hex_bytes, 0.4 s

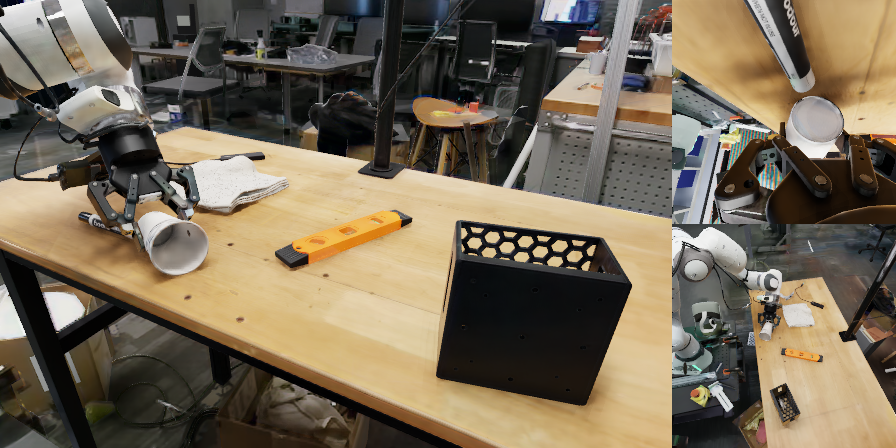R -222 299 535, 45 69 -57, 76 4 65, 61. Camera 327, 1 45 89, 100 -3 0

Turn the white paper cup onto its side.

81480080E7F67FD8044DE
